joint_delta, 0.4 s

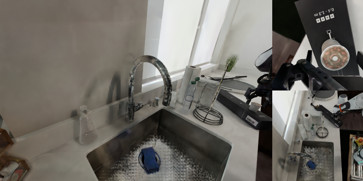R joints -39 18 -14 -126 8 145 -6, 336 -450 102, 1 0 -100, 80 60 1, 80. Camera 271 487 434, 75 -52 -42, -55 -83 5

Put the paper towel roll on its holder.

R522391488526443368537499
